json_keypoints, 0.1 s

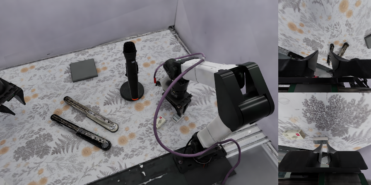R 190 -312 31, -1 1 -100, 36 -93 -1, 14. L 367 295 141, 11 11 -99, 71 -71 0, 46. Camera -124 -19 729, 55 -19 -82, -34 -94 -1
{"right": {"points": [190.6, -312.9, 151.1, 183.6, -296.3, 31.2, 195.9, -328.1, 31.0]}, "left": {"points": [353.6, 281.9, 259.8, 390.4, 272.1, 141.3, 343.5, 318.8, 141.3]}}

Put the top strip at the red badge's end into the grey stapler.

{"right": {"points": [187.7, -310.2, 148.3, 181.3, -294.7, 28.3, 193.1, -325.4, 28.2]}, "left": {"points": [353.7, 281.9, 259.8, 390.5, 271.8, 141.2, 343.4, 318.7, 141.3]}}
